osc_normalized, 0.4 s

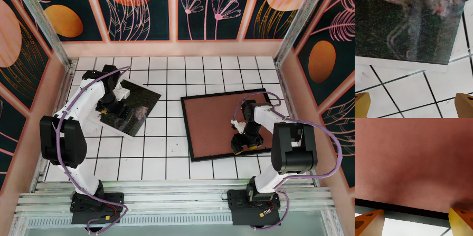R 202 -298 26, -21 1 -98, 30 -95 -7, 60. L 327 243 125, 5 -1 -100, -37 -93 -1, 78. Camera -165 1 948, 50 -1 -87, -2 -100 0

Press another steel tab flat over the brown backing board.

[0.009, -0.008, -0.026, -0.050, -0.016, -0.100, -0.30, 0.000, 0.000, 0.000, 0.000, 0.000, 0.000, -0.71]
